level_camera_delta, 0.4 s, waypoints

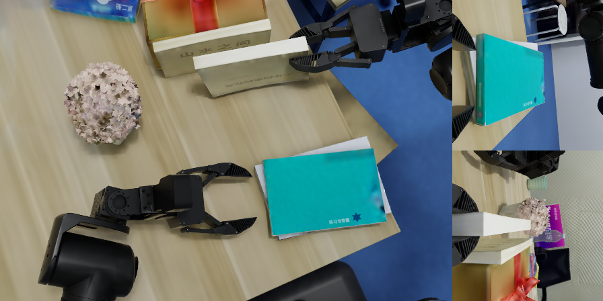R 114 792 322, -97 16 -20, -20 2 98, 22. L 40 863 91, 90 42 9, 10 0 -100, 67. Camera 901, 0 98 20, 100 0 0

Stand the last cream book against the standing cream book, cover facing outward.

R481518523502500502478 L500500500500500500499
